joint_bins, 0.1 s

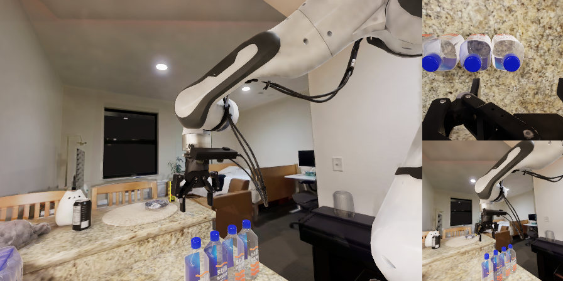R joints -6 -21 17 -134 8 115 15, 437 96 265, 1 0 -100, 12 99 0, 88. Camera 22 407 421, 74 -67 9, -67 -74 -3

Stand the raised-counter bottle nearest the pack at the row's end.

128 128 128 128 128 128 128 255
